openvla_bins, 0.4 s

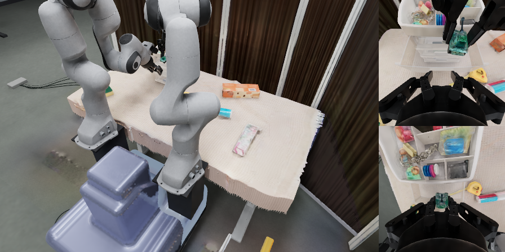R -140 -400 1385, -22 70 68, 81 52 -27, 31. L -198 -321 1413, 30 26 92, 85 36 -38, 53. Camera 875, 0 -73 -68

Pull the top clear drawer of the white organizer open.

125 125 133 130 127 123 0 128 128 128 128 128 128 162
